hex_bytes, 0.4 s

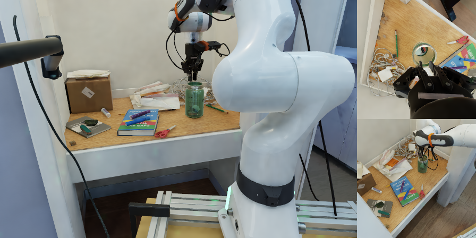R 67 290 1192, 0 100 0, -71 0 -70, 29. Camera 482, 0 39 92, 100 0 0

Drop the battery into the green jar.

7F17FF7F77ED813800AA9
